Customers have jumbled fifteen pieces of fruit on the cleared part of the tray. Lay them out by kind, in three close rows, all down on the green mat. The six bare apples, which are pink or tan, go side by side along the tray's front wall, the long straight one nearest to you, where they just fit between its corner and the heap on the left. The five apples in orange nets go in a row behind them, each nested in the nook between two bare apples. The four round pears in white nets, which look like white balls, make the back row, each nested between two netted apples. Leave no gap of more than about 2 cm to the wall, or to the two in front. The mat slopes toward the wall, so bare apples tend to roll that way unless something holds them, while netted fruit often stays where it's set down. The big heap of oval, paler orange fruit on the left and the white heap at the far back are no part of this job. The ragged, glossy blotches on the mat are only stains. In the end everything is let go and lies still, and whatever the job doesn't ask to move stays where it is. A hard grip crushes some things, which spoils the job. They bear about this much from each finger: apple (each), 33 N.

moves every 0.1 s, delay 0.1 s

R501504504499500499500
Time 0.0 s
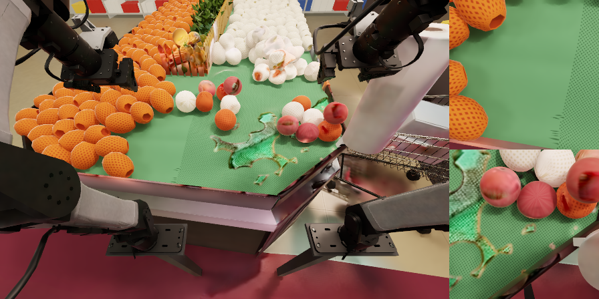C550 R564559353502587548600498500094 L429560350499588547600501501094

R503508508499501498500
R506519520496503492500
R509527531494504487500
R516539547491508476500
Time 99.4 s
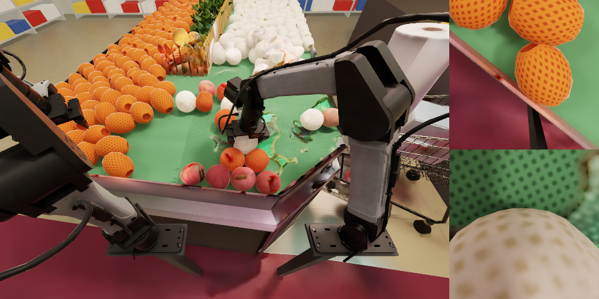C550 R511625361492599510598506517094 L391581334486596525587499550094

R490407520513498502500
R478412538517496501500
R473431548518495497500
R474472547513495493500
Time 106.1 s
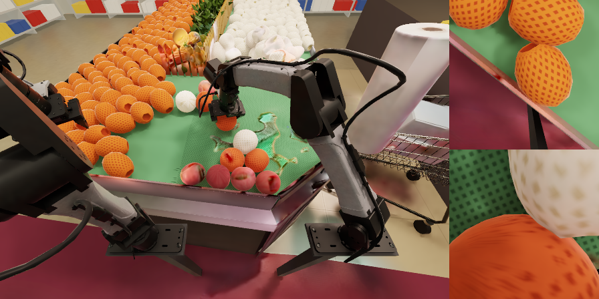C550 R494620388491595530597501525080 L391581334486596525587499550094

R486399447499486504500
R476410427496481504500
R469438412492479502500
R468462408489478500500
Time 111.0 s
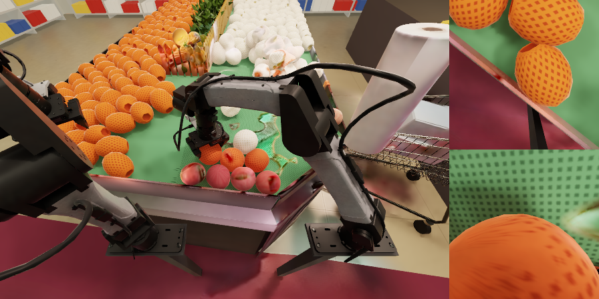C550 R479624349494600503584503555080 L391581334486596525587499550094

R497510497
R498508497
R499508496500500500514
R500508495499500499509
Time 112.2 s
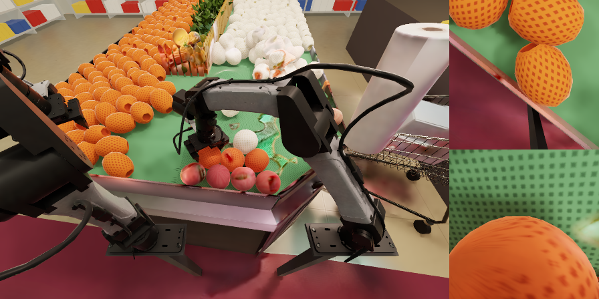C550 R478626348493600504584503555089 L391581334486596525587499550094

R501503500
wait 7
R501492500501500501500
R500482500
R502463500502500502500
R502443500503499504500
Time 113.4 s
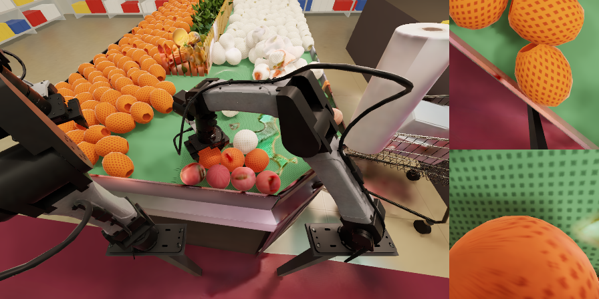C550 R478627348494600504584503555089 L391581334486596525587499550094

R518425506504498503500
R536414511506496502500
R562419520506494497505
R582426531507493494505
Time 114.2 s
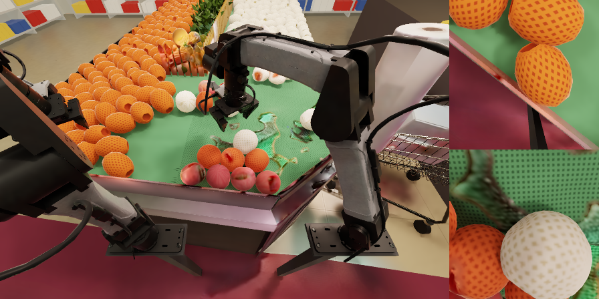C550 R505602364500600510580494559093 L391581334486596525587499550094

R599486532501485474500
R599489532500485473500
R598493532498485473500
R598500532495485472500
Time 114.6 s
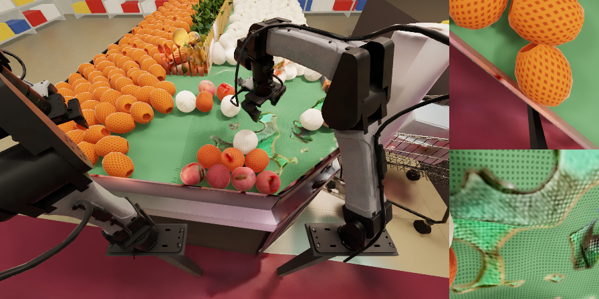C550 R532602377519597512572478566093 L391581334486596525587499550094

R596507532492486473500
R593514532490487474500
R579514529490488480500
R566508528492489484500
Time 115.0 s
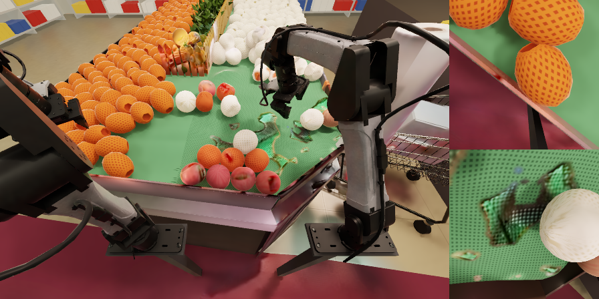C550 R560609387539592505560470574093 L391581334486596525587499550094

R545500524496490489500
R531496519498492492500
R519492512500494494500
R513489509501496496500
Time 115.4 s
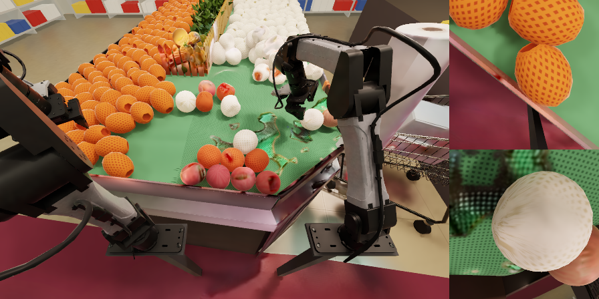C550 R572614392547588501552472581093 L391581334486596525587499550094

R510487507502497496500
R509487507502498497500
R510488506502499497500
R510488505502499497500
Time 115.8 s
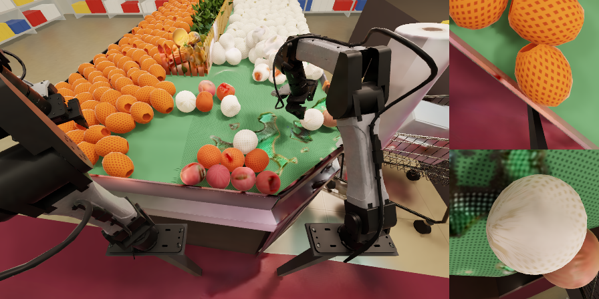C550 R573614393547588502550472582093 L391581334486596525587499550094

R510490502501500497500
R508493500
R504494499
R501497497
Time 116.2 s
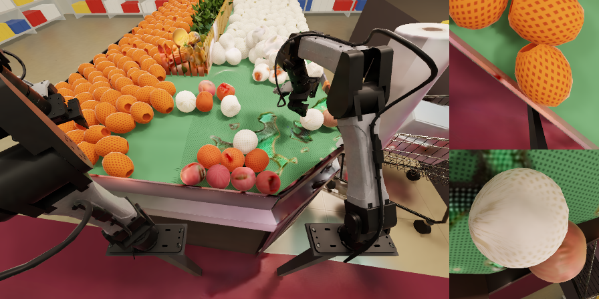C550 R575612395549587504549469581093 L391581334486596525587499550094

R500498496
R500499496
R499499496
R499499497
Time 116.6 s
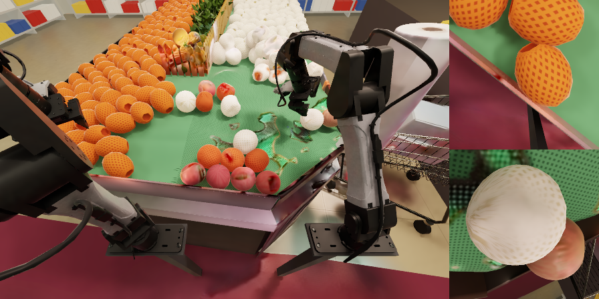C550 R575612395550587504549469582093 L391581334486596525587499550094

R499499498
hold
hold
hold
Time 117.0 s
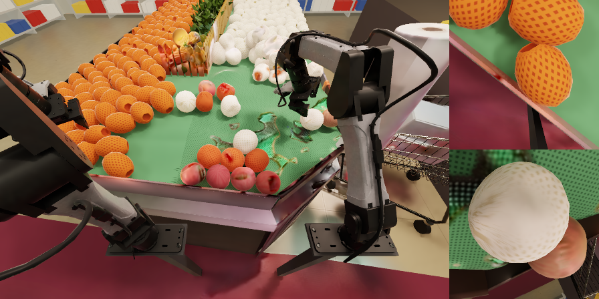C550 R575612394550587503549470582093 L391581334486596525587499550094

R504507500
R508514501
R514526502
R519531508503500501500
R520532513506500501500
R517529518508499501500
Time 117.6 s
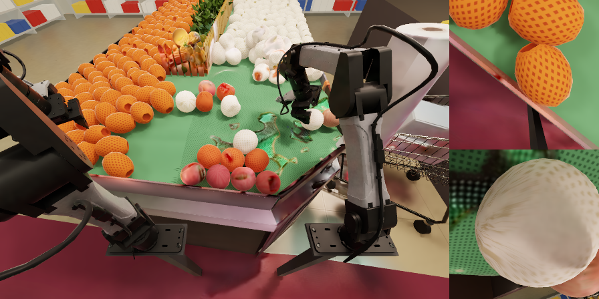C550 R580621391551586497549475583093 L391581334486596525587499550094

R512524519509499501500
R509520518508499501500
R507516515507499501500
R506514512505499501500
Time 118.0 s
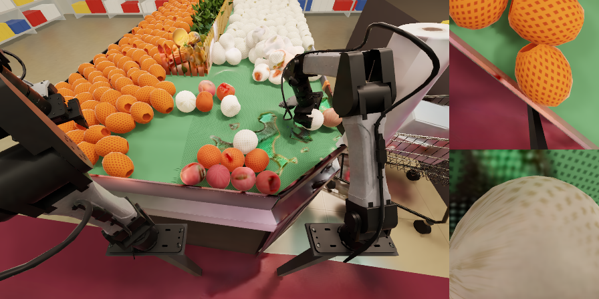C550 R583627394550586500549472583093 L391581334486596525587499550094

R504512509504499501500
R503510508503499501500
R502510506
R502509506
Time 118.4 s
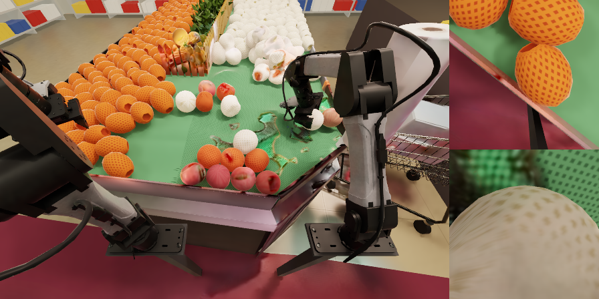C550 R584628395550587501548471583093 L391581334486596525587499550094

R503509505
R503510505
R502509504502501500495
R501506503502500500495
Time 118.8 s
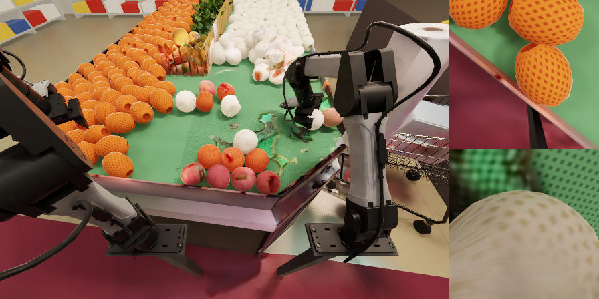C550 R585629396550587503548470582092 L391581334486596525587499550094

R499505502501500500492
R499504500500500500492
R499501501500500500492
R500500501500500500492
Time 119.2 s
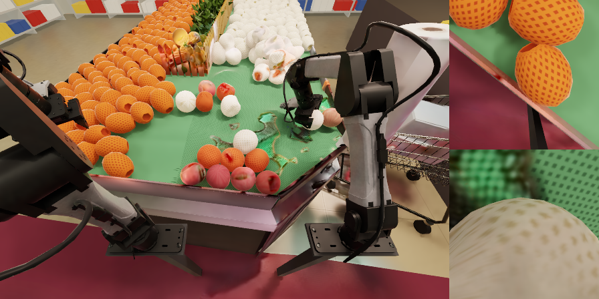C550 R585631396549587503549470582082 L391581334486596525587499550094

R500500501500500499492
R500500502500500499495
R500500502500500499495
R500489501502500499506
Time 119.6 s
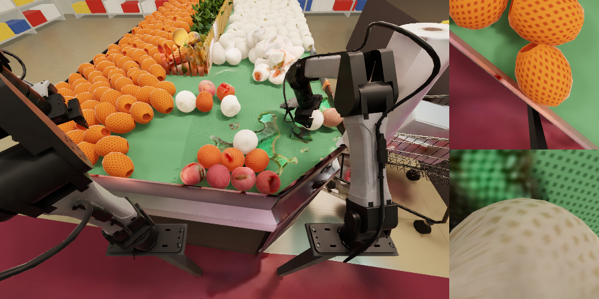C550 R585631396549587503549470582081 L391581334486596525587499550094

R500477501503500499500
R500459497505500499500
R500440494506500499500
R482424487508498504500
R465408482511496508500
R442404479512493515500
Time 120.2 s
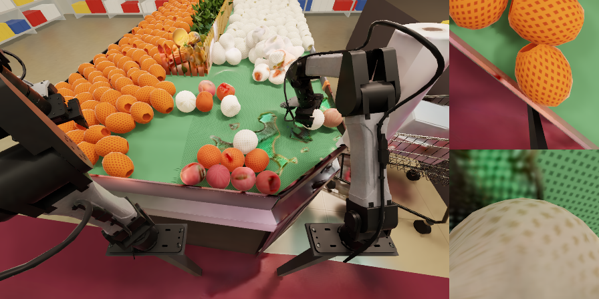C550 R584627394548588503548471582081 L391581334486596525587499550094

R424411477510491521500
R414429473504489527500
R412442469499489530500
R413450465495488533500
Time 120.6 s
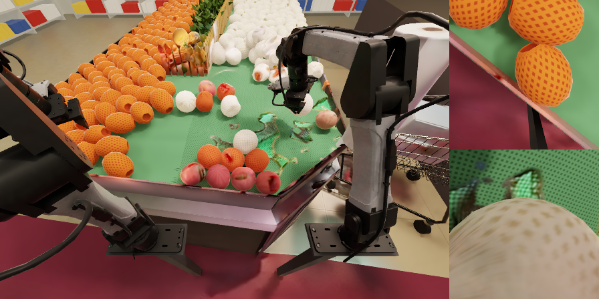C550 R562607392531594515544472585081 L391581334486596525587499550094

R412451463493487535500
R409455462492487535500
R406460460489486535500
R404471457486486534500
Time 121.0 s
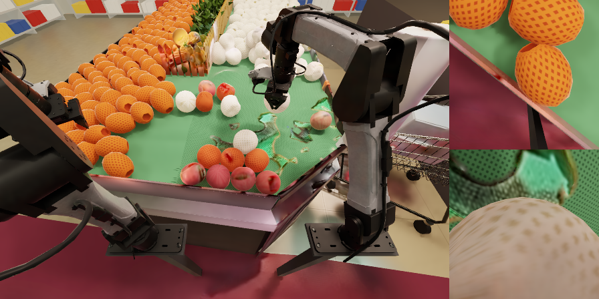C550 R537597386502599514537487592081 L391581334486596525587499550094

R403480455483486532500
R407489452481488528500
R410490452482490526500
R424493453483493521500
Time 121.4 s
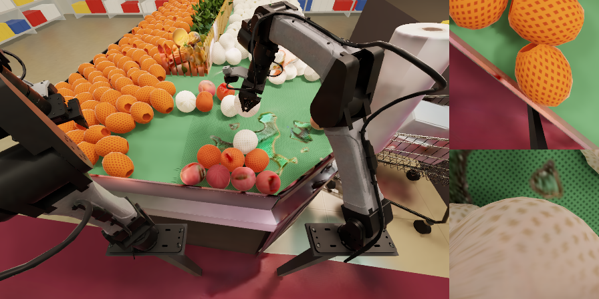C550 R510597378477597500524505597081 L391581334486596525587499550094

R438495456484495517500
R458495466487498513500
R472494475490500510500
R482488483493501509500
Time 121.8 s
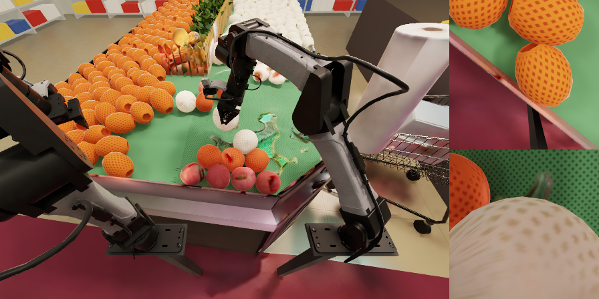C550 R494602368470595487517519597081 L391581334486596525587499550094

R486487486494500508500
R487486486495500509500
R487485487495499509500
R487484487496500509500
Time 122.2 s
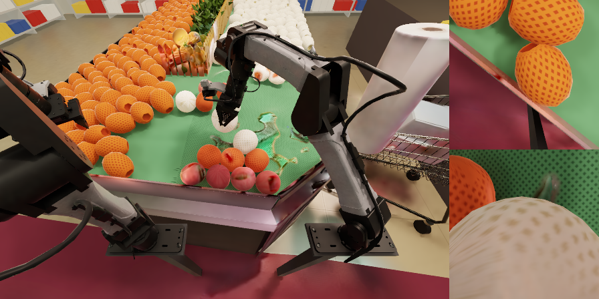C550 R494603367470594485518521596081 L391581334486596525587499550094

R486481488496499509500
R488482489497499508500
R489483491498499507500
R492486493499499506500
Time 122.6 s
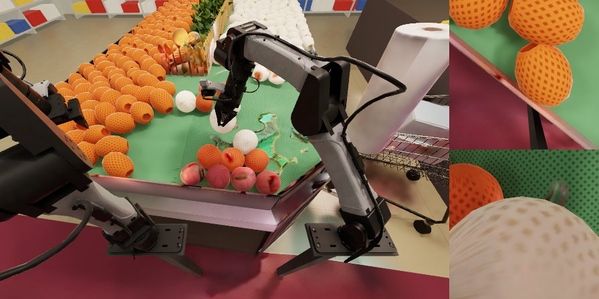C550 R492602366467593483518524595081 L391581334486596525587499550094

R495488495500500504500
R498489498
R500490499
R501491500
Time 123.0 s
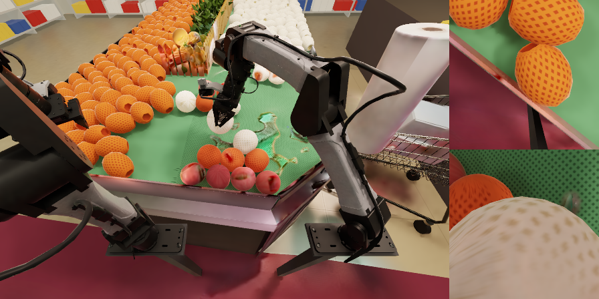C550 R490601364464591480517527595081 L391581334486596525587499550094

R501491500
R501492500
R501495500
hold
